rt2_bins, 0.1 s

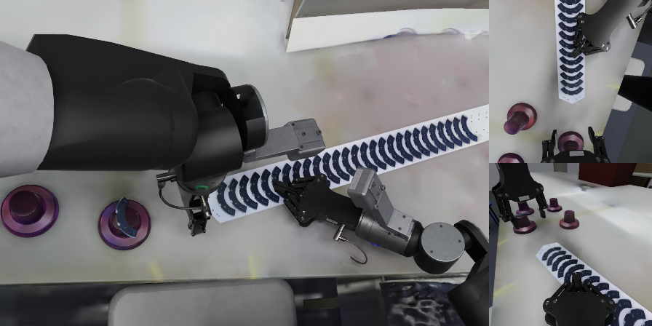R 328 -53 11, 48 77 -42, 85 -53 1, 0. L 296 113 72, 0 0 -100, -96 -27 0, 66. Camera 142 192 706, 30 -25 -92, -8 -97 24

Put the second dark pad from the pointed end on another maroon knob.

0 128 128 128 128 128 128 255 131 118 127 129 128 128 19
